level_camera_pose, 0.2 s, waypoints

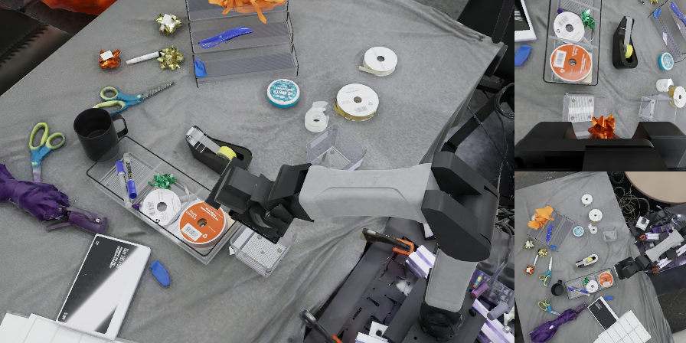R 38 1008 522, -15 87 47, 52 -33 79, 29. Camera 1151, 0 85 53, 100 0 0
R510752381485587547552467579029

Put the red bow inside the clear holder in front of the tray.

R506751380478585548554470579023
